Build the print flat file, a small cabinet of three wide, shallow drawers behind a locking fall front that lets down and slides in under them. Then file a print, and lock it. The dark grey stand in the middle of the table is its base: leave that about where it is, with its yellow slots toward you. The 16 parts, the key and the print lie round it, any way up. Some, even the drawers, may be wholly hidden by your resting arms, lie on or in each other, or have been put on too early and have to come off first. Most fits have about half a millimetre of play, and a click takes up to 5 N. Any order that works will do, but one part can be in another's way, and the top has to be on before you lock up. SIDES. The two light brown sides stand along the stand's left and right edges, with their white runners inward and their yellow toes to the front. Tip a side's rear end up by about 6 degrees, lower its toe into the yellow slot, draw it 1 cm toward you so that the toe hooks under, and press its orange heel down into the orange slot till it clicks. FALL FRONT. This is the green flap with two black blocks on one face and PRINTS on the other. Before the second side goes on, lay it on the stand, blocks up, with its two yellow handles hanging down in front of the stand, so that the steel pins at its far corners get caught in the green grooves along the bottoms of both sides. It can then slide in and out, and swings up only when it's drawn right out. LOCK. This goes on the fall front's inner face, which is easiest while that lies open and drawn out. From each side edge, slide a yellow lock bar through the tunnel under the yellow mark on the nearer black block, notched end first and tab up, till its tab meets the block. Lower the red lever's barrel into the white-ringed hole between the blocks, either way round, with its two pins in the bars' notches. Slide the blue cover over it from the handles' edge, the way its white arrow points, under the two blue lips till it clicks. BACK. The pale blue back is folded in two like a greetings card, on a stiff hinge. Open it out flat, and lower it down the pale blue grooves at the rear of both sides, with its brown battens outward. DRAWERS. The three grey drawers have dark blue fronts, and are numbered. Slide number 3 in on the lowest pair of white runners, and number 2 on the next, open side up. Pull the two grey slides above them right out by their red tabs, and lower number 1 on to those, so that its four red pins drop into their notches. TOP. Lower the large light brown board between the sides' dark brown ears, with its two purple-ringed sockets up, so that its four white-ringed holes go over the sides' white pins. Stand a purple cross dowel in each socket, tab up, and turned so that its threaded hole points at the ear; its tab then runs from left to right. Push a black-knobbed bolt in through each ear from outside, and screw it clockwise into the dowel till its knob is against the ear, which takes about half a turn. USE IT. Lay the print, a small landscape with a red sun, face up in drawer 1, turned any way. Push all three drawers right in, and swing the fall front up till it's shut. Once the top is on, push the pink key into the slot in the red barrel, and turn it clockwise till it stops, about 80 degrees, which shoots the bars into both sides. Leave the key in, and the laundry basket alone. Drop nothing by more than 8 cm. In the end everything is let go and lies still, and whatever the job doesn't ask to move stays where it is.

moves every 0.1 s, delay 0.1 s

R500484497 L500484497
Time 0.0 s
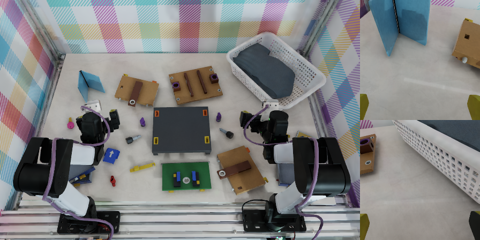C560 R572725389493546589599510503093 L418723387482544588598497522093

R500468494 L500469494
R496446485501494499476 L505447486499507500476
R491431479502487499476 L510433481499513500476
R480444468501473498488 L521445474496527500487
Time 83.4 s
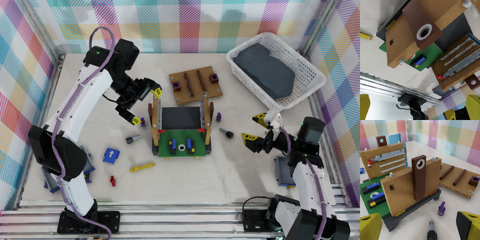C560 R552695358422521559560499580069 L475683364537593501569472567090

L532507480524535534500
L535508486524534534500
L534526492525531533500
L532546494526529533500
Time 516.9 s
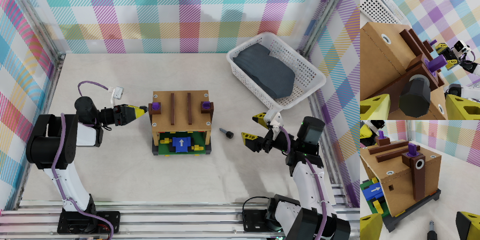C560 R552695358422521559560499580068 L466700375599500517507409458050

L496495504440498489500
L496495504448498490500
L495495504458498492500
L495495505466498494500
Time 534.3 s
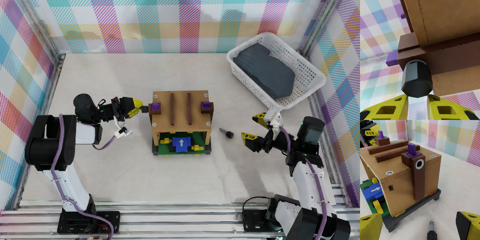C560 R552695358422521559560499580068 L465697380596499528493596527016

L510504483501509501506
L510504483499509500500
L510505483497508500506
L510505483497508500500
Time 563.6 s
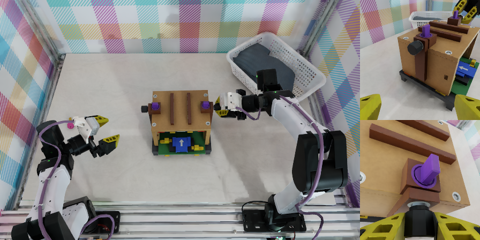C560 R529699379416552518499465594024 L443694356578521559561500421069

R496503497460500506500
R496502497460500506500
R496502497459501507500
R496502497463502508500
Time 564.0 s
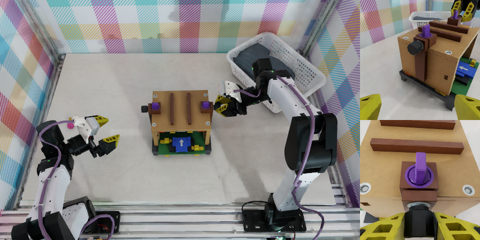C560 R529700378418558499498500600024 L443694356578521559561500421069

R496502497467502508500
R496501497476503509500
R497501497482503509500
R497501498487503509500
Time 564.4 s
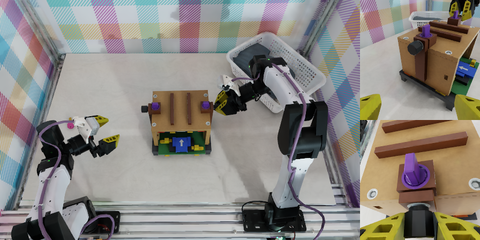C560 R528700378419557489499518598024 L443694356578521559561500421069

R496501499488503509500
R496501499488503509500
R496501499489503509500
R496501499490503509500
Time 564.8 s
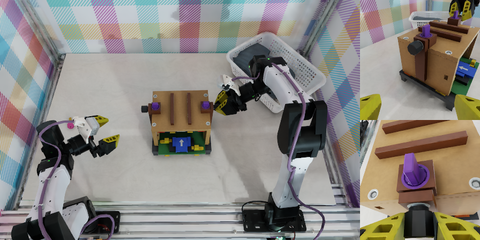C560 R528700378418555487499522598024 L443694356578521559561500421069

R496500499493502508500
R496500499495502506500
R497500499497501504500
R497500500
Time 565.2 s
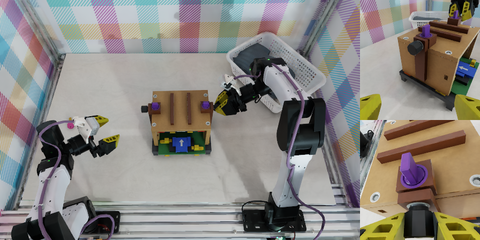C560 R528700377415551486500527596024 L443694356578521559561500421069

R497500500
R497500500
R497500500
R498500500
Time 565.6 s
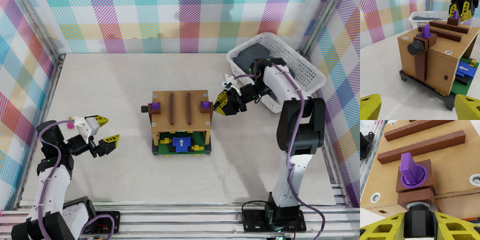C560 R528700377415550485500528596024 L443694356578521559561500421069

R497500500
R497500500
R497500500
R497500500
R497500500500500501540
R497500500500500501540
R499501499501500500530
R504502499501500499508
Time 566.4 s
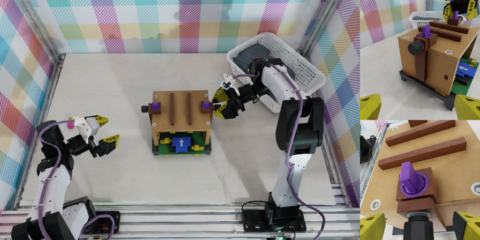C560 R526700378413547485499528596066 L443694356578521559561500421069

R505502499
R505501499
R504501498
R503501498
R506500498498504506500
R510499498495509514500
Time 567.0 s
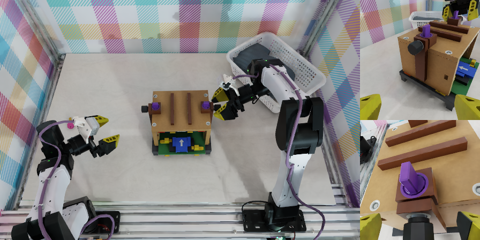C560 R526701377413547484499530595070 L443694356578521559561500421069

R513496500494513523500
R513487506497516529500
R504480508507511525495
R496478508516506518495
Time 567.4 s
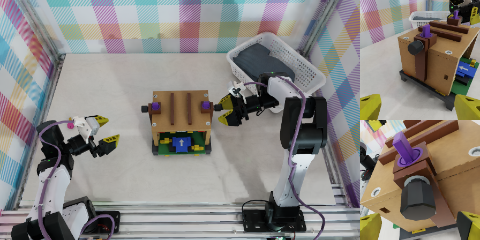C560 R531706375404527493506542591068 L443694356578521559561500421069

R493475508517502511490
R495476507514501507490
R496479506510500505490
R496484503506500504492
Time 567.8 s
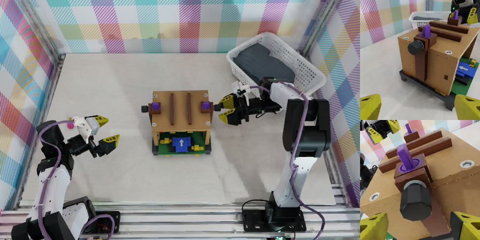C560 R530704377402521498505533594054 L443694356578521559561500421069

R497484502505500503495
R497485501505500503500
R497487500504500502500
R498490500503500501500
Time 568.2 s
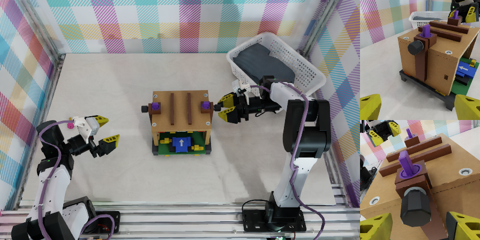C560 R530701377402519499505529596050 L443694356578521559561500421069

R499495500
hold
R500502500
R500502500
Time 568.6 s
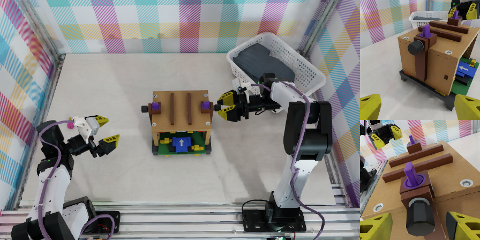C560 R529699378402518499505528596050 L443694356578521559561500421069

R500502500
R500502500
R500502499
R500502499
R500502499
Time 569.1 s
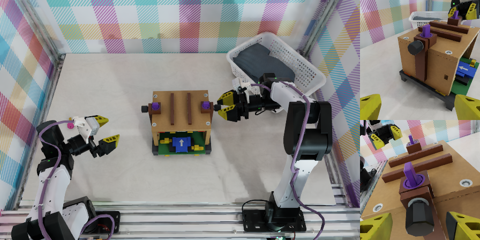C560 R529699377402518500505528596050 L443694356578521559561500421069

hold
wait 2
R500501500500500500495
R500501500500500500495
R500501500500500500491
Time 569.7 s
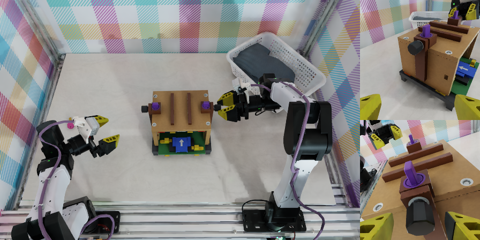C560 R529700377402518499505528596045 L443694356578521559561500421069

R500500500500500500491
R500500500500500500491
R500500500500500500491
R500500500500500500491
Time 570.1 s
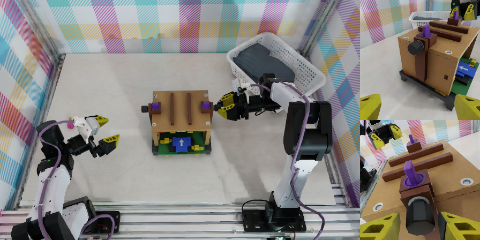C560 R529700377402518499505528596031 L443694356578521559561500421069

R500500500500500500491
R500500500500500500491
R500500500500500500491
R500500500500500500491
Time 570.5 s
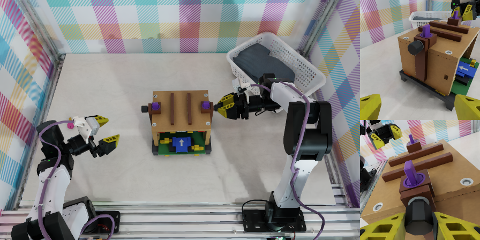C560 R529700377402518499505528596024 L443694356578521559561500421069

R500500500500500500495
R500500500500500500495
R500501501477504500495
R500502501453508499506
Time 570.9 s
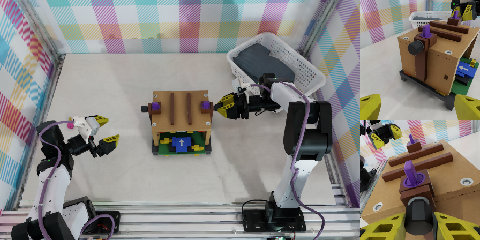C560 R529700377402518499505532595023 L443694356578521559561500421069

R499502501435511499500
R499502501424512498500
R499502501419513498500
R499503501415514497500
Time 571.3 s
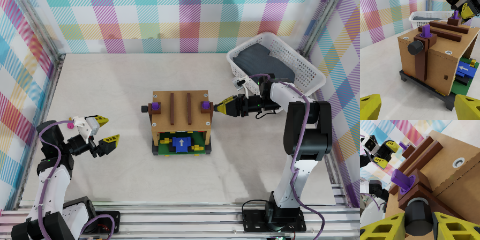C560 R529699377402518499514580558024 L443694356578521559561500421069

R499503501412514497500
R499503501412514497500
R499503500411514497500
R499503500411515498500
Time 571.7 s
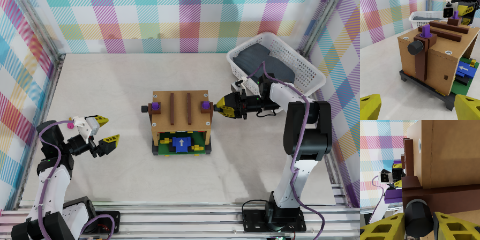C560 R529699376402518498518597482025 L443694356578521559561500421069

R499503500410515498500
R499502500410515498500
R498501499407514497500
R498501498401515497506
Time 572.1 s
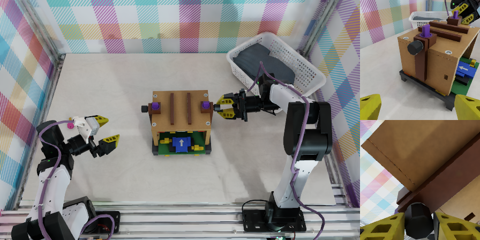C560 R529698377401517498512564424026 L443694356578521559561500421069

R497500498395516497500
R497499498392517498500
R497498498414514499500
R497496499439510500500
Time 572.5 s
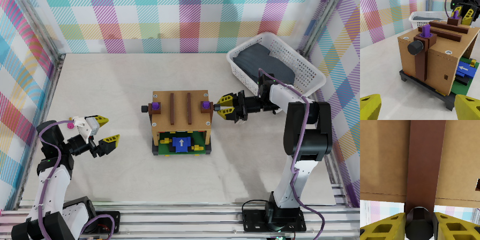C560 R528699377402518498501493400026 L443694356578521559561500421069

R497495500460506501500
R497494501477503501500
R497494501485502501500
R497494502490501502500
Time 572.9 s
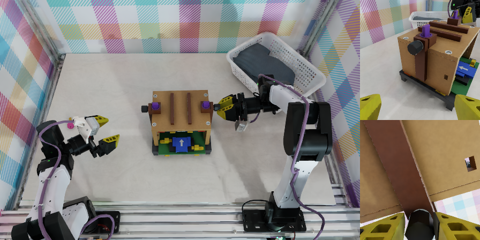C560 R528699377402518498496466406026 L443694356578521559561500421069

R497494502492501502500
R497494502494501502500
R497494502494501502500
R497494502496500502500
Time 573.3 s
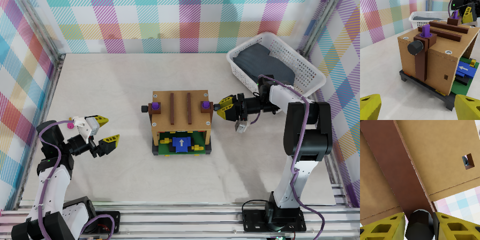C560 R528699376402518498495462408026 L443694356578521559561500421069

R497494502496500502500
R497494502497500502500
R497494502497500502500
R497494502497500502524
R497494502497500502524
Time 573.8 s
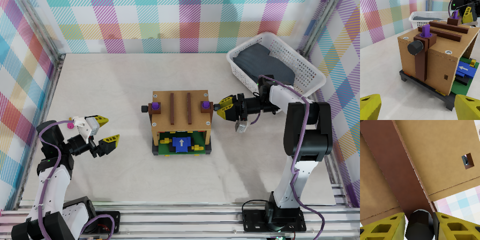C560 R528699376402518498495461408035 L443694356578521559561500421069

R498494503498500502514
R500495504
R501496504
R501497503
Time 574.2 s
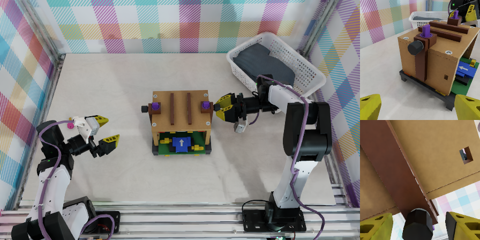C560 R527698377401516497496459409049 L443694356578521559561500421069

R508500501
R513501500501500499500
R515503498
R516509495497500498500
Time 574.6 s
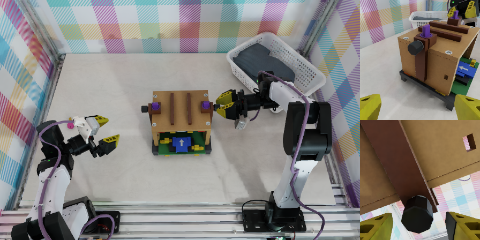C560 R529695378401516498496464407049 L443694356578521559561500421069

R511512493495500498500
R509511492495499498500
R510511494496499498500
R512512495496500497500
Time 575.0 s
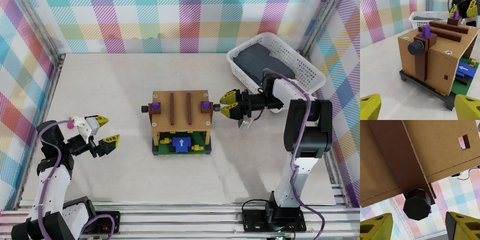C560 R531694378401516498497465407049 L443694356578521559561500421069

R513513494496500497500
R511512493495499497500
R508513494495498497500
R505513494494498497500
